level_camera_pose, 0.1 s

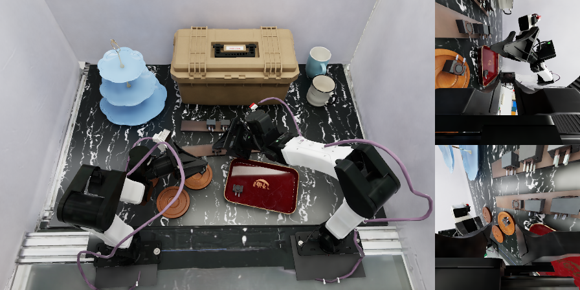R 21 852 470, -64 63 44, 69 72 -1, 59. L -51 823 398, 90 11 42, 11 -99 3, 31. Camera 946, 0 87 49, 100 0 0
R505713367436563544569572499059 L487706350590511542511401503031

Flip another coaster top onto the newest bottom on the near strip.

R503705366418539542544590502059 L488701349591502541500400503020
